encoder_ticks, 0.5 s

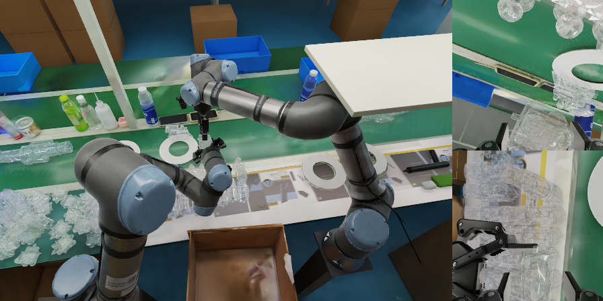R joints -44 -128 -59 -100 112 -52, 488 31 199, -46 6 -89, 89 8 -45, 56. L joints -136 -119 -120 21 135 130, 469 24 168, 89 9 -45, -25 92 -31, 65. Camera -221 47 960, 63 -10 -77, -16 -99 0
1549,596,1374,906,3322,1461,56,501,690,679,2288,3579,3526,65

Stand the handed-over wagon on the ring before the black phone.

1553,600,1353,925,3323,1464,56,501,690,679,2288,3579,3526,25
